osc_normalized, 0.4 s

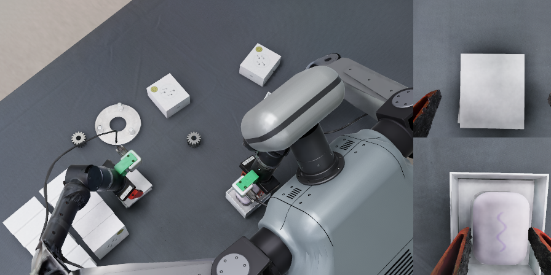R 195 -5 51, 1 33 -94, 100 -2 1, 46. L 431 233 65, 2 -42 -91, -100 -5 1, 91. Camera -81 399 1390, 32 -28 -90, -66 -75 0

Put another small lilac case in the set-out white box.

[-0.001, 0.000, -0.041, 0.005, 0.005, 0.016, -0.35, 0.000, 0.000, 0.000, 0.000, 0.000, 0.000, -1.00]
